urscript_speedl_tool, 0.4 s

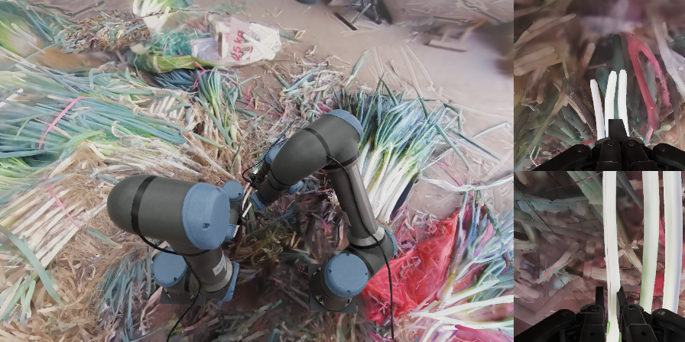R -3 1170 670, -24 97 7, -88 -24 41, 12. L -118 1089 456, -9 100 4, -89 -10 44, 1. Camera 1244, -1 83 55, 100 1 0

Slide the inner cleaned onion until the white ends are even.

speedl(in_tool([0.006, 0.000, 0.001, 0.00, 0.00, 0.00]), a=5) # right
rq_move(254) # right
speedl(in_tool([0.000, 0.000, 0.000, 0.00, 0.00, 0.00]), a=5) # left
rq_move(255) # left
